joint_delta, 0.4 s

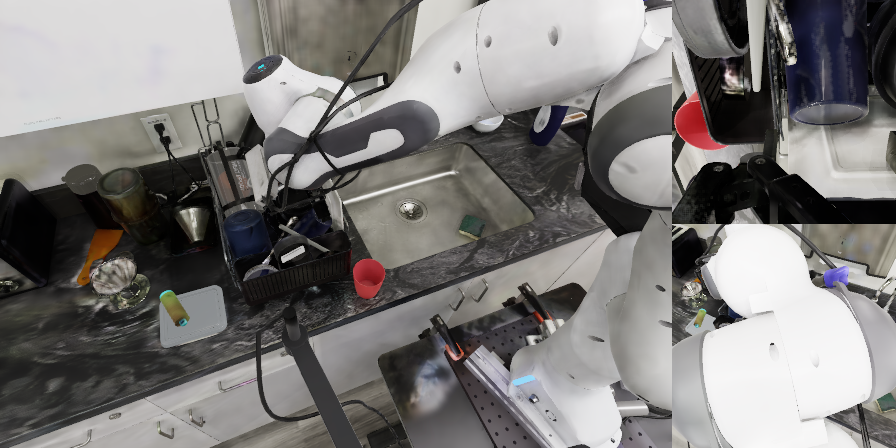R joints 50 15 -11 -109 -8 115 136, 464 336 213, -1 -23 -97, 100 -7 1, 73. Camera -45 490 810, 59 -22 -78, -35 -94 0

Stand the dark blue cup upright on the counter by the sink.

R498531499495508533507501
